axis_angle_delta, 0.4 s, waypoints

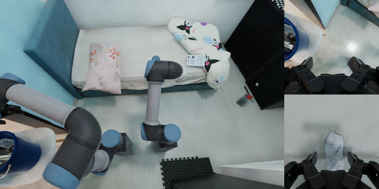R 730 -185 35, 18 1 -98, -2 -100 -1, 68. L 122 694 553, 12 7 -99, 50 -86 0, 85. Camera -149 -3 1231, 46 -3 -89, -8 -100 -1

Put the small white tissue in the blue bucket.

right position: -3.9 0.3 -0.2
left position: 0.0 0.0 0.0; rotation: -0.36 0.10 0.93 0.1; gripper: 8.5
